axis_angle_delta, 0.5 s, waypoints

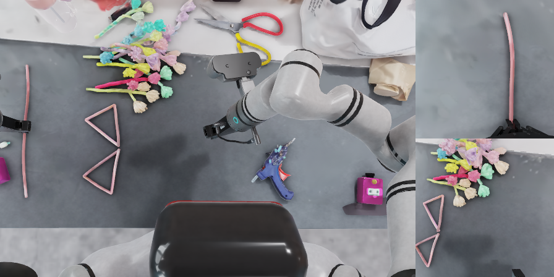R 253 -9 101, -11 35 -93, 26 -89 -37, 0. L 278 477 8, 0 1 -100, 0 -100 -1, 5. Camera 143 3 854, 13 0 -99, 0 -100 0

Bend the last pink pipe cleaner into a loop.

right position: 1.9 -0.2 0.1; rotation: 0.08 -0.11 -0.99 2.2
left position: -0.1 -0.5 3.9; rotation: -0.07 0.09 -0.99 3.5; gripper: 0.0
